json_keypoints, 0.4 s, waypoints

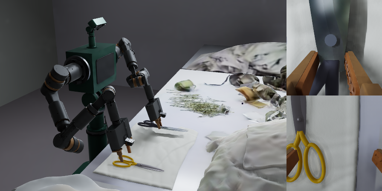R 458 -569 97, 26 -1 -97, -3 -100 0, 72. L 483 -132 45, 34 -4 -94, 4 -100 6, 23. Camera 947 -1675 815, -32 88 -34, 94 34 0
{"right": {"points": [427.0, -567.6, 212.5, 459.5, -523.0, 96.5, 457.0, -614.8, 96.9]}, "left": {"points": [442.0, -126.2, 157.4, 483.9, -153.2, 46.1, 482.2, -110.0, 43.5]}}

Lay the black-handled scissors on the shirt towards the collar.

{"right": {"points": [428.2, -565.3, 212.1, 460.5, -520.7, 96.0, 457.2, -612.6, 96.1]}, "left": {"points": [443.1, -126.3, 145.9, 484.2, -141.8, 33.7, 483.4, -120.9, 32.5]}}
